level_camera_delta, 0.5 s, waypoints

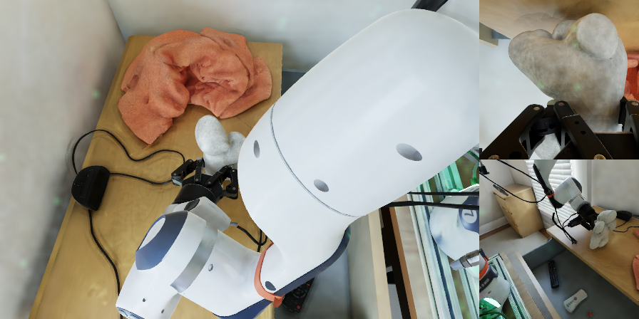R -49 588 305, 26 35 90, -96 4 27, 44. Camera 671, 0 89 46, 100 0 0

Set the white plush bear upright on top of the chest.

R482514506507500503460
